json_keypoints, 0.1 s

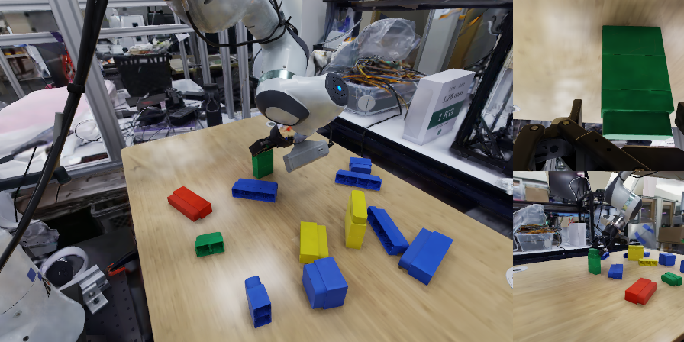R 606 171 93, -1 72 -70, -100 -2 0, 87. Camera 214 -398 474, 44 71 -55, 83 -55 -4
{"arm": {"points": [607.5, 85.1, 176.2, 659.4, 172.3, 92.7, 552.1, 170.3, 92.8]}}

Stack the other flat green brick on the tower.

{"arm": {"points": [587.7, 65.9, 271.4, 640.6, 139.5, 176.2, 533.0, 140.6, 178.0]}}
